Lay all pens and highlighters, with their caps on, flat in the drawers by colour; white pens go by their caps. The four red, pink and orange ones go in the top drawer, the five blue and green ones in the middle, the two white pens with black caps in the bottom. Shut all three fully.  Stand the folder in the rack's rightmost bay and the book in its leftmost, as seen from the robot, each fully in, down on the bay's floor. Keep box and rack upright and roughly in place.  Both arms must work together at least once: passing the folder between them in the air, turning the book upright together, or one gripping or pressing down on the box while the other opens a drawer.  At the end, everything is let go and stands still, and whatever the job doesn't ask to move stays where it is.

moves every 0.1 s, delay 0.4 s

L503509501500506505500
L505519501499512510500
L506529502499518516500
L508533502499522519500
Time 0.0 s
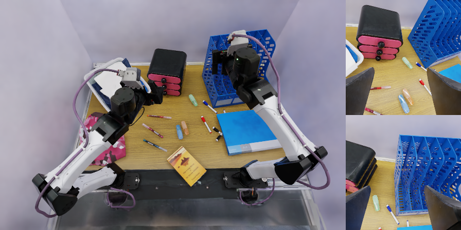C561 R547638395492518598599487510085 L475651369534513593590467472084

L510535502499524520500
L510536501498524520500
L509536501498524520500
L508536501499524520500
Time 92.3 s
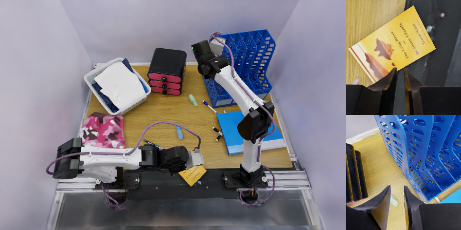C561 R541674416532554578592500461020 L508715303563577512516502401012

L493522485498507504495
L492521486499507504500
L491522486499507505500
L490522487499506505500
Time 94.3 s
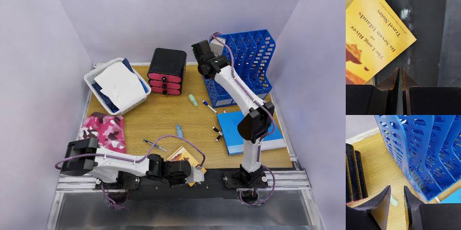C561 R541674416532554578592500461020 L506728292557582500501499400004

hold
L504505500500499498500
L509511500500499496500
L507521499500500497500
L504527499
L507522505500501500500
L514515510500502500500
L523505517
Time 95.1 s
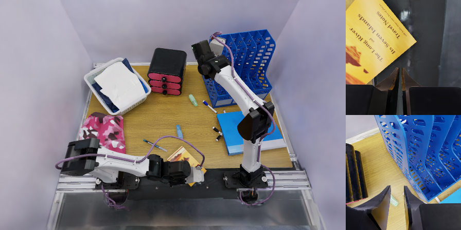C561 R541674416532554578592500461020 L507730292559581500501499400004

L528499522
L533495523500501498500
L533495524
L533495525
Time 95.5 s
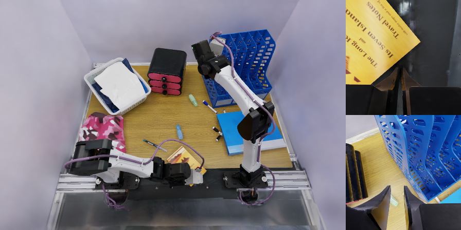C561 R541674416532554578592500461020 L507738293556583499499499400004

L531495526501500500500
L531495526501499500500
L530495526501498500500
L520495518
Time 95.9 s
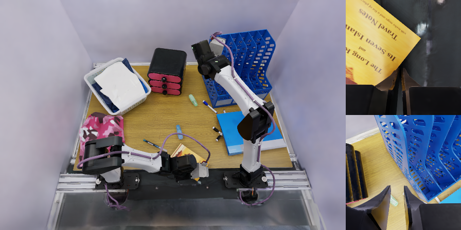C561 R541674416532554578592500461020 L514739299557582498499498400004

L512496512
L498491502501499502500
L489487498501498503500
L489486498501498503500
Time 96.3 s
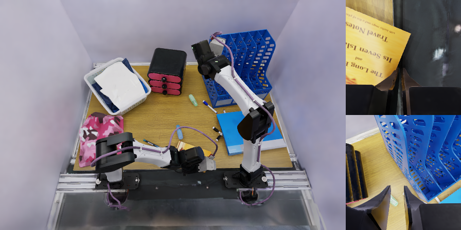C561 R541674416532554578592500461020 L523739305557582499500498400003

L492475498
L494468497501498500500
L497466498501499499500
L502463499501499498500
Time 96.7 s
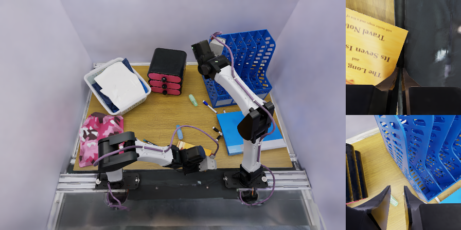C561 R541674416532554578592500461020 L522739306556583498500498400003

L506469500501498497500
L507476501501498498500
L505483500
L505485500
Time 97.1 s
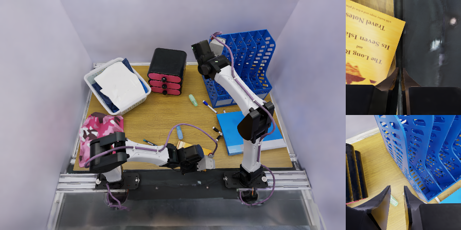C561 R541674416532554578592500461020 L519733305555583498500498400003

L507485501501498498500
L508484501501498497500
L508485501501498497500
L505490501
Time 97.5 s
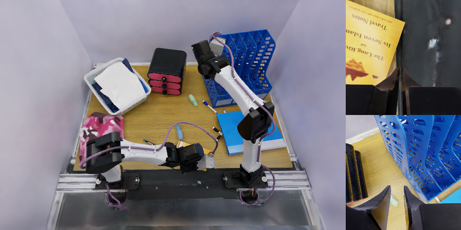C561 R541674416532554578592500461020 L519730305555583498500498400003

L502495500
hold
L498502500
hold
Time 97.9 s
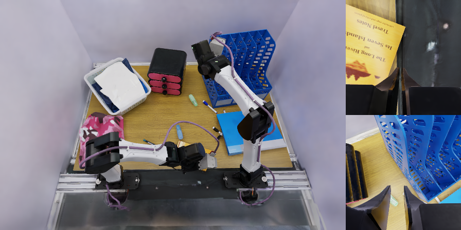C561 R541674416532554578592500461020 L521727305557582500500499400003

hold
hold
R498504492501499502500 L499488497493499498500
R496507483501497505500 L498476494485497495500
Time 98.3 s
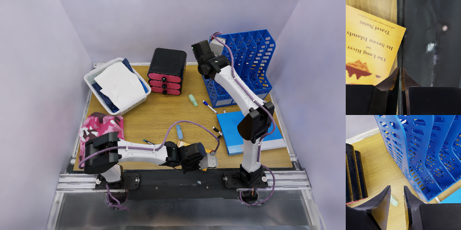C561 R541674416532554578592500461020 L521726305557582500502499400003

R497511472500496507500 L490472502479497491500
R496505467501495510500 L484471512475496488500
R493501465503494511500 L475483522476496489500
R491504464502493511500 L466499522476498492500
R489505473502494510500 L469511510480501496500
R489509472500494509500 L470512509481502496500
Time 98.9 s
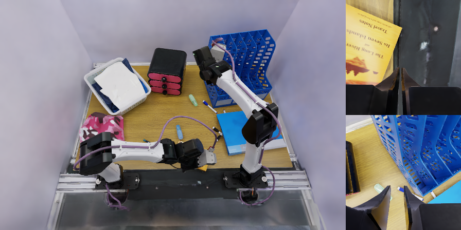C561 R543680409532557576593498463020 L520720306562578494504489401003

R490512470500494509500 L471508510483502494500
R490513470499495508500 L472507508485502494500
R491512467499494509500 L470507512485501494500
R491510466499494510500 L472507509485502494500
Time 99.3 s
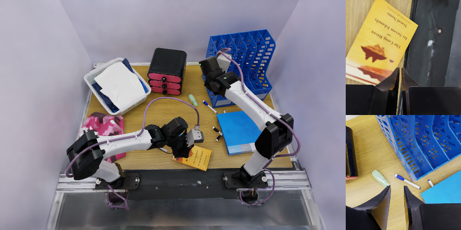C561 R544681398524559577594505467020 L513715317570570488513470406003

R493515464498494509500 L472507509484502493500
R493515462498494509500 L474512512484500494500
R492516462498494509500 L477516510484499494500
R493518460497494509500 L480517511484498494500
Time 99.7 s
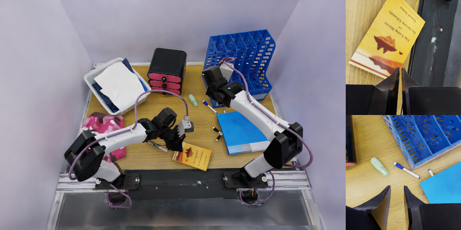C561 R545686386517562576595509472020 L505715325576563484516457411003

R492513472498496508500 L486513505488500494500
R493513471497496507500 L491517500489501494500
R494516468496496507500 L496521496490501494500
R497523459495495507500 L497527497490499494500
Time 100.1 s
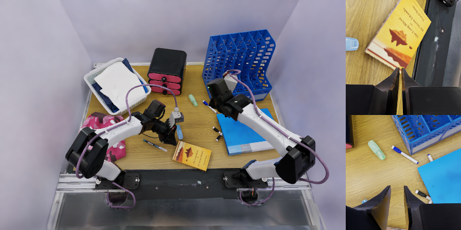C561 R546690375510565576596513476020 L499716333580558483520449417003

R497517467496496506500 L496525497491499496500
R498517467495497505500 L495523493491499497500
R499519465494497505500 L495520491491500497500
R501527456493496504500 L492524488489500498500
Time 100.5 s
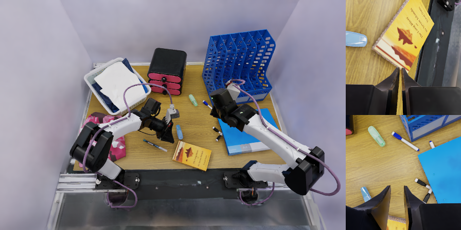C561 R546695364503566575596519480020 L497720337582554482521442421003

R502522465493497503500 L492522487489500499500
R502520465494498504500 L493517488491500499500
R503522464493498504500 L495510489493501498500
R504527457493497504500 L496507490494501497500
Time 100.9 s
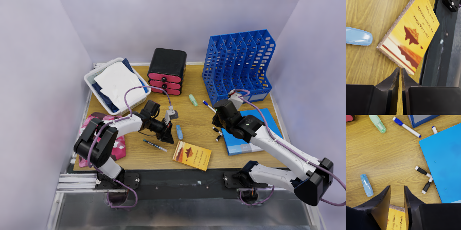C561 R546697356497567574595524482020 L497724337583553483522440423003

R501527454493496506507 L495508489493501498500
R497527454493496508507 L495508489493501498500
R496526461493497506505 L495507490493501498500
R491528466493496506520 L497505493495501499500
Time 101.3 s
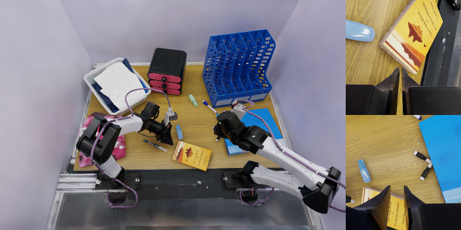C561 R547702344489568572594530486020 L496727337583553482524438425003

R487528470494496507519 L499501496
R485527474495496507514
R485526478495495506523
R485521484497496506523
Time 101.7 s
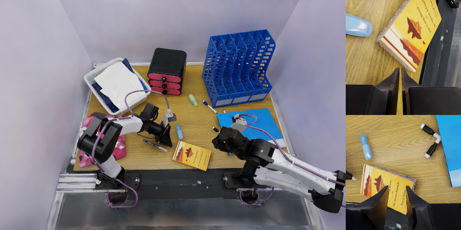C561 R545707332476569569592539493030 L495728335583551479523434429003

R486519487498496505516
R486516488498496504500
R489511492498497503500
R491510494499498502513
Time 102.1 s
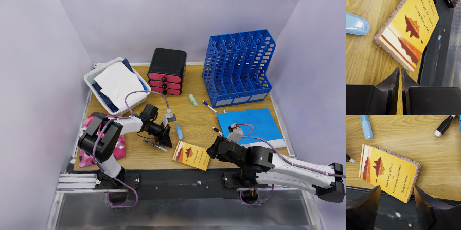C561 R541715323467570563590544498060 L495728334584550478522432430003

R493510494499498501513
R494512492498497500509
R495511493
R495511494498498500500
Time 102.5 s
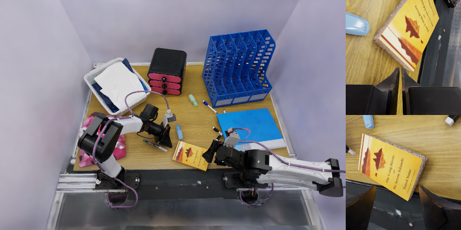C561 R538719320461570560588548502070 L495728334584550478522432430003

R495512493
R497511494
R498508495
R499506497
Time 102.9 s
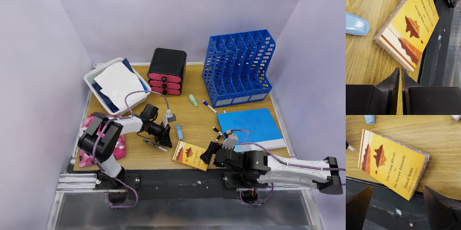C561 R536721318459570559587549503081 L495728334584550478522432430003

R500506499
R500506499
R500506499
R500505499
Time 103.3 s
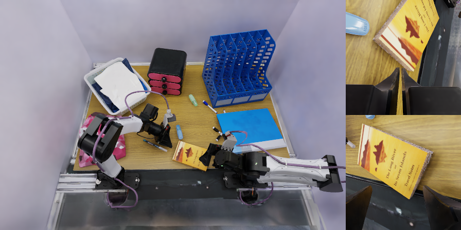C561 R536722317457570557587550504081 L495728334584550478522432430003

R500503499
hold
hold
hold
